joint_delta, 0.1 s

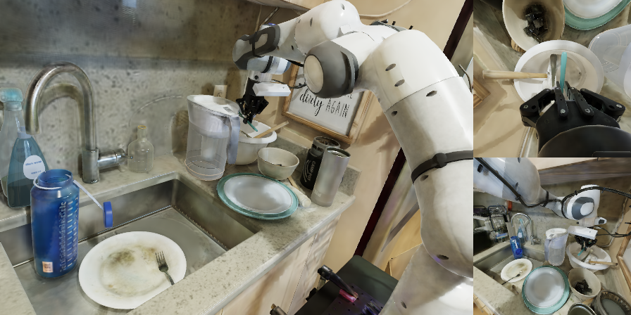R joints -8 47 -27 -65 21 118 -16, 728 -332 336, 14 -9 -99, 30 95 -4, 16. Camera 40 518 661, 58 -70 -41, -71 -69 17

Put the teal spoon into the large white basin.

R472541518596516447503484
